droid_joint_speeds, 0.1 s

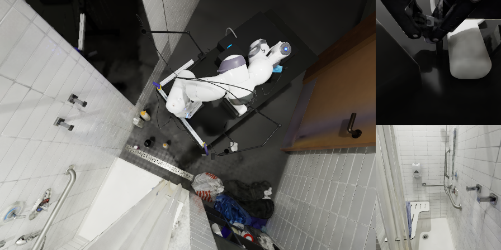R joints 119 41 50 -112 -20 148 -54, -651 109 557, -23 -25 -94, -75 66 0, 60. Camera 199 300 1770, -11 -13 -98, -77 64 0

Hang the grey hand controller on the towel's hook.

[0.01, -0.05, -0.02, -0.03, -0.03, 0.01, 0.01, 0.78]
